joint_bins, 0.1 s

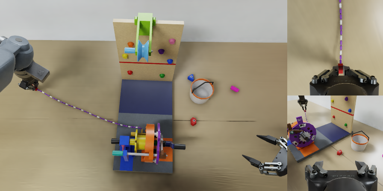R joints -22 -22 -49 116 67 15 -29, 342 -331 177, 55 60 -58, 74 -68 0, 82. L joints -35 -54 106 -51 -10 -9 55, 625 456 30, 11 23 -97, -90 43 0, 13. Camera 152 1 913, 45 0 -90, 0 -100 0

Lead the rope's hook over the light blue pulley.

128 128 128 128 128 128 128 204 123 130 128 124 128 128 132 0
